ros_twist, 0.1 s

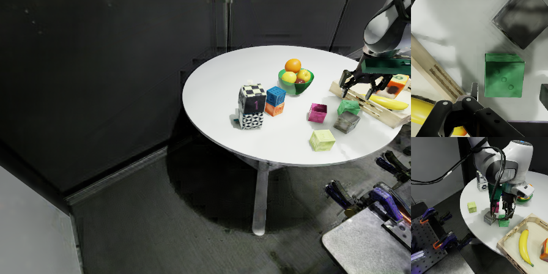R 499 -202 89, 0 0 -100, 66 75 0, 75. Camera 156 550 564, 66 -25 -71, -43 -90 -8

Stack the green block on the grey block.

twist: {linear: {x: 0.006, y: -0.007, z: -0.083}, angular: {x: 0.00, y: 0.00, z: 0.00}}
gripper: {position: 0.076}
